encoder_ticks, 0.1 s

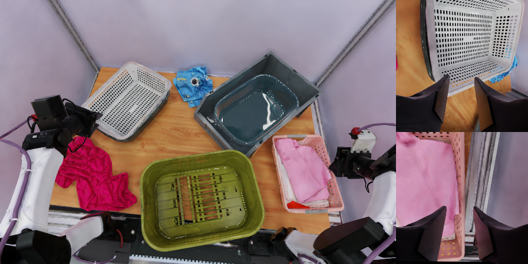R joints -44 86 69 -48 -23 -45, 273 -507 133, 55 1 -83, 9 -99 5, 43. L joints 17 74 63 -33 1 -56, 355 376 195, 69 18 -70, 70 -38 60, 40. Camera 39 -11 831, 42 2 -91, 8 -100 1
1547,3031,2839,1507,1784,1531,43,2239,2888,2763,1675,2065,1414,40

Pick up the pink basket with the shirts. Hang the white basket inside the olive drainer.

1547,3031,2839,1507,1784,1531,42,2331,2967,2770,1670,2122,1516,40
